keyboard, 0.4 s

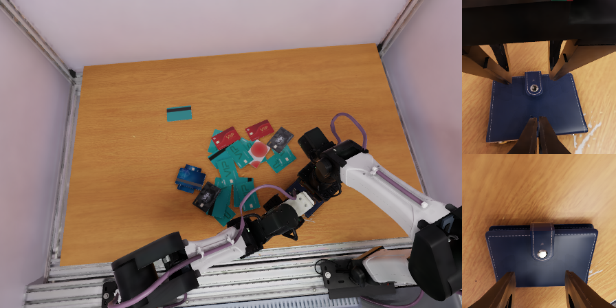R 218 805 185, -3 100 -5, 66 -2 -75, 37. L 177 804 145, 66 57 49, 60 0 -80, 3. Camera 864, -2 94 34, 100 2 0

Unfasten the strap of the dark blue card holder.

R> a4 f5 s5 x1 L> f1 i1 q1 l1 x3
